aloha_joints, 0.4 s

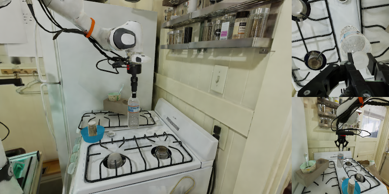R joints 9 4 7 -114 -1 119 38, 554 155 257, 1 0 -100, 39 92 0, 28. Camera 254 -528 482, 46 84 -30, 88 -46 5
[0.159, 0.072, 0.118, -1.989, -0.015, 2.072, 0.671, 0.32]

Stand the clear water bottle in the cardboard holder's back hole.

[0.188, 0.079, 0.142, -1.663, -0.012, 1.746, 0.719, 0.00]
